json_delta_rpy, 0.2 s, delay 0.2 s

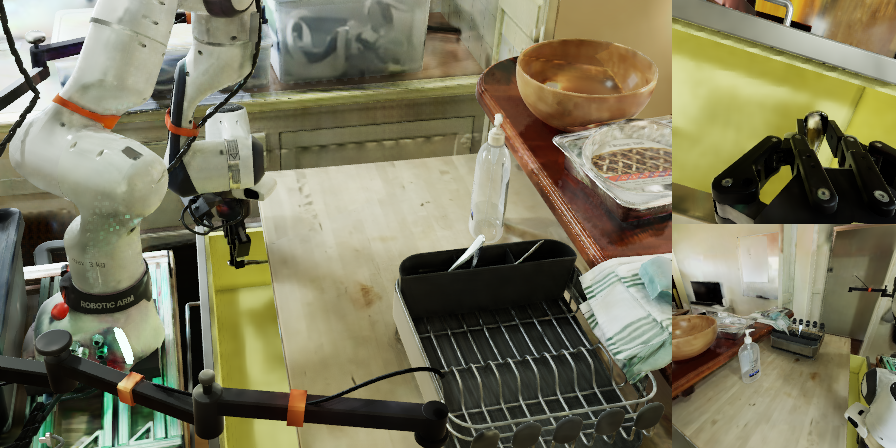R 219 334 -68, -2 -7 -100, -20 98 -6, 25. Camera 139 -1070 1007, 17 80 -58, 98 -20 0

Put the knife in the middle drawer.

{"arm": {"position": {"x": 0.5, "y": 4.8, "z": -24.8}, "rotation": {"roll": 0.7, "pitch": -0.8, "yaw": -2.8}, "grip": 0.00}}
